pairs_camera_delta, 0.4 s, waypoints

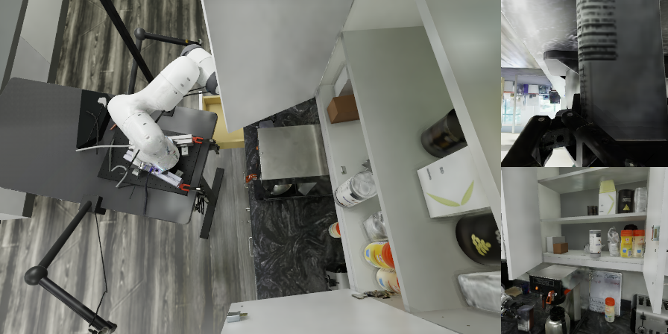R 86 -204 1459, 18 97 14, 98 -19 7, 72. Camera 1421, 0 -31 -95

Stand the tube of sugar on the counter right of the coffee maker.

position x=+0 y=+0 z=-1 rotation rx=+0.0 ry=+0.1 rz=+0.5 grip=+16
